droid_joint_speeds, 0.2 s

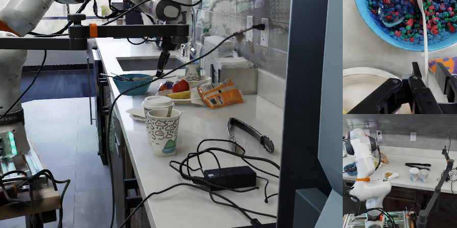R joints 18 41 -4 -72 16 101 43, 645 239 84, -26 17 -95, 55 84 -1, 26. Camera -111 -1482 424, 41 87 -26, 90 -43 -1

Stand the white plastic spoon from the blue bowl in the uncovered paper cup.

[0.00, -0.03, 0.00, -0.04, 0.00, 0.01, 0.02, 1.00]
